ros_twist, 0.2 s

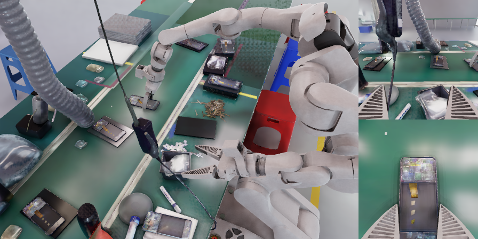R 674 -145 18, 27 2 -96, 4 -100 -1, 72. L 281 256 201, 93 -1 -38, -1 -100 0, 119. Camera 88 835 1020, 27 -65 -71, -92 -38 0

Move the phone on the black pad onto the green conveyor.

right_twist: {linear: {x: 0.002, y: 0.001, z: 0.000}, angular: {x: 0.00, y: 0.00, z: 0.00}}
right_gripper: {position: 0.061}
left_twist: {linear: {x: 0.000, y: 0.000, z: 0.000}, angular: {x: 0.00, y: 0.00, z: 0.00}}
left_gripper: {position: 0.119}
